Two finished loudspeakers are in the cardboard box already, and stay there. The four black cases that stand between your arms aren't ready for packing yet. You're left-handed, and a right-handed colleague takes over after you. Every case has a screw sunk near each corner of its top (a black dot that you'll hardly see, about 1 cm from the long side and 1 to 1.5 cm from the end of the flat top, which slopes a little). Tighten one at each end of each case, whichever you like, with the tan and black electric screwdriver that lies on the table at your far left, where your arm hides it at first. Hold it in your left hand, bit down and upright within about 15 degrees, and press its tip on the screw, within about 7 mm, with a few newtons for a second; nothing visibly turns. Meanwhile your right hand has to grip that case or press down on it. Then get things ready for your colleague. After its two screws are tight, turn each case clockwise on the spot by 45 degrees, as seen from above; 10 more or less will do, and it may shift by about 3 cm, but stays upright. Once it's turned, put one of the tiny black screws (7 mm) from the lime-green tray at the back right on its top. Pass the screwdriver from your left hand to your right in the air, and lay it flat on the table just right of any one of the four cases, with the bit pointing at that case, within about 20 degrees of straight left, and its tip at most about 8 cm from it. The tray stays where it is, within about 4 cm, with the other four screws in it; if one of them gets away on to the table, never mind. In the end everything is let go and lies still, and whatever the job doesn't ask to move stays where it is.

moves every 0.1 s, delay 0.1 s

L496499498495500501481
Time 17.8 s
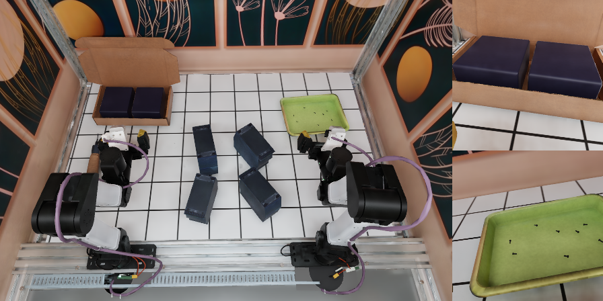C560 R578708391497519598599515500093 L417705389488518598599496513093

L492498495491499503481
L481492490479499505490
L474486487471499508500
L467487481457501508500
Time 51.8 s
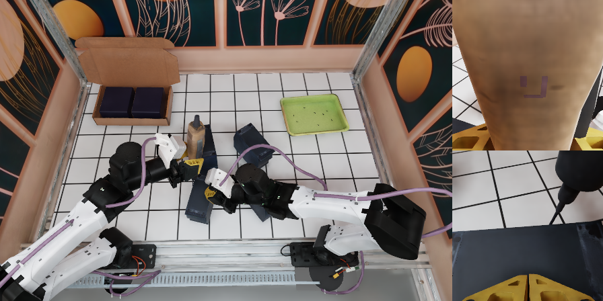C560 R485702333415549521525500597000 L484670349584522549551493414036

L507472503510506495490
L505476501509506496490
L504478499508505496490
L504480499507505497490
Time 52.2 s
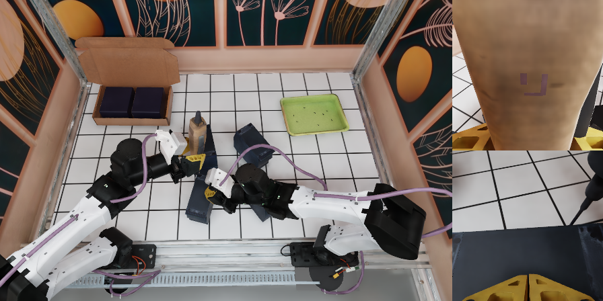C560 R485702333415549521525501597000 L485668350586518548550495413036

L504482498505505497490
L503485498504505498490
L503486498504504498490
L503486498504504498490
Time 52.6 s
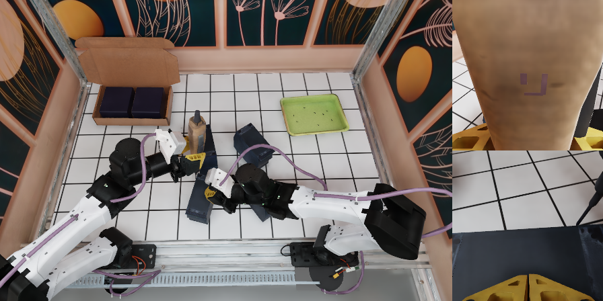C560 R485702333415549521525500597000 L485666351586516548549496413036

L503486498504503499490
L502487499503503499490
L501488500503502499490
L500493500
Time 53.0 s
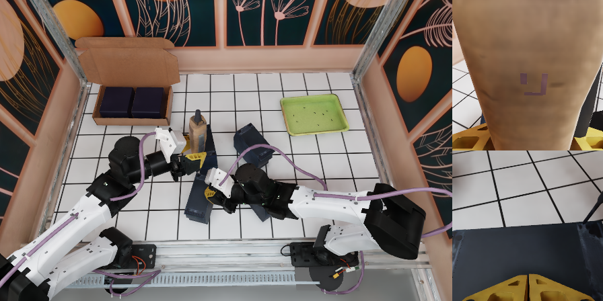C560 R485702333415549521525501597000 L486665350588514545546497411036

hold
L499507501
L499507501498499502490
L499507501498499502490
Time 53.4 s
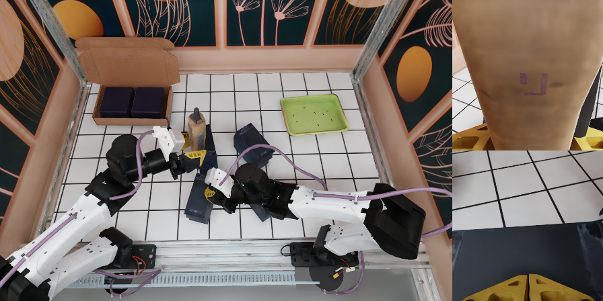C560 R485702333415549521525501597000 L486661350589511544545500410036

L499507501498499501490
L500510503497499501490
L501513506497499501490
L501515506497499501490
L501515505
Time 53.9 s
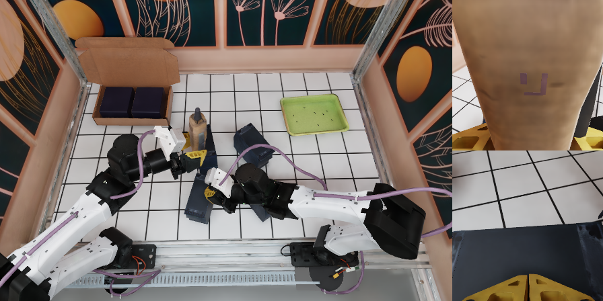C560 R485702333415549521525501597000 L486662351589513544545499411036

L500511502
L500509501
L499510501
L499510501
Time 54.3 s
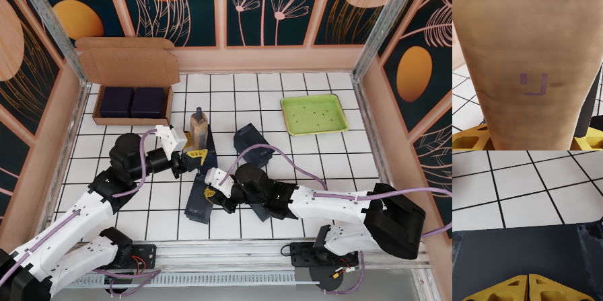C560 R485702333415549521525501597000 L487663351589513544545499411036

L499511501
L500511500
L500509500
L500505500
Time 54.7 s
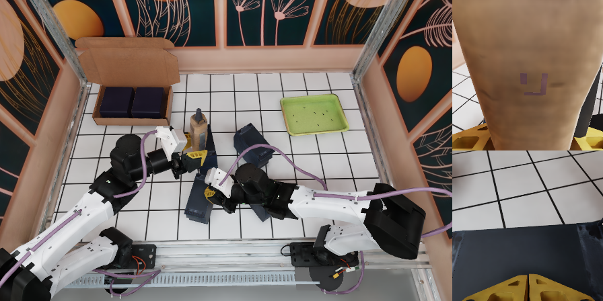C560 R485702333415549521525501597000 L486665352588513545545499411036

hold
hold
hold
hold
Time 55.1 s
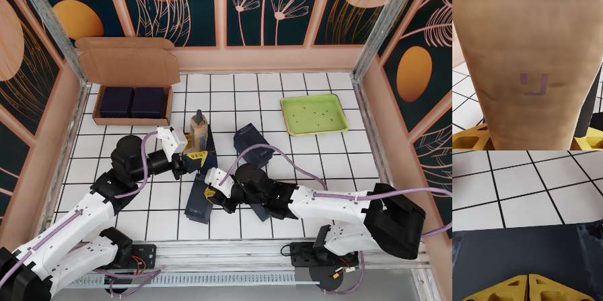C560 R485702333415549521525501597000 L486666352589513545545499411036

R507516497497500494500 L500502499
R514532494494500488500 L500504499
R517538493493500486500 L500514498496499503490
R520545490492500483500 L499524498493499505490
R521547489492500483500 L498532498490499507490
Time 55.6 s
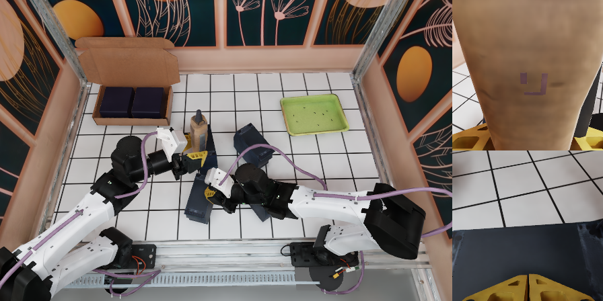C560 R485702333416549521525501597000 L486666352589512545545499411036

R522548489491500482500 L497540497487499509490
R524550488491500482500 L497542497486499510490
R525553487490500481500 L497543497486499510490
R526555486490500480500 L497545496485499511490
R528557485489500479500 L496547496484499511490
R529559485489500478500 L496549496484499511490
R531562485489500477500 L496551496483499512490
R529559485489500478500 L497549496484499511490
R528557486489500479500 L497547496484499511490
R526554486490500480500 L497545496485499511490
R525552487490500481500 L497543497486499510490
R523550487491500482500 L497541497486499510490
R522547488491500483500 L497539497487499509490
R516536491494499487500 L498527498491499507490
R510525495496500492500 L499514499496499504490
R504507497498499496500 L499504499498499502490
R499490499500499501500 L499494500500499501490
R501483499 L500487500
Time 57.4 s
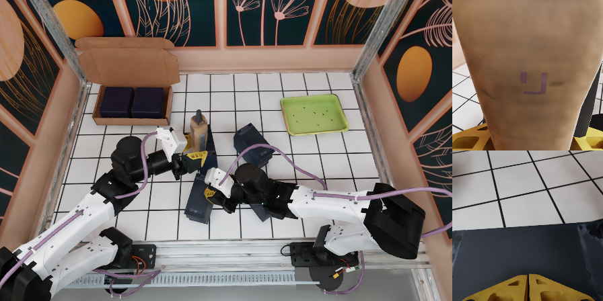C560 R485702333416550521525501597000 L486666352589512545545499411036

R502476499 L500479500
R514474498501497501500 L510473499500500500490
R525473498501495501500 L519468498
R545481497501492500500 L539475496500501498490
